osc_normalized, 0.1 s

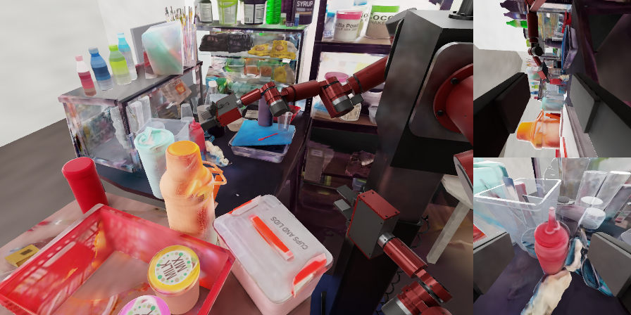R 689 -132 184, 84 31 -44, 35 -94 0, 77. L 182 162 157, 60 -80 1, -3 -4 -100, 43. Camera 307 770 675, 22 -79 -57, -96 -26 -1

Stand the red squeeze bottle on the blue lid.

[0.047, 0.018, -0.024, -0.007, -0.015, 0.000, -0.84, 0.000, 0.000, 0.000, 0.000, 0.000, 0.000, -0.07]
